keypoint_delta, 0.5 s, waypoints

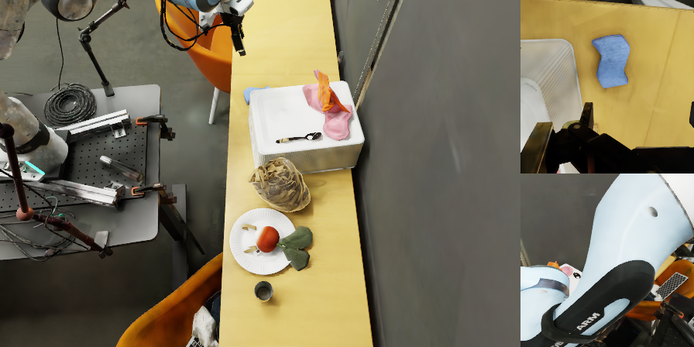R -66 950 982, 21 98 -5, -9 7 99, 88. Camera 1190, 0 89 45, 100 0 0

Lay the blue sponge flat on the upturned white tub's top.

R544688472502500501499500501
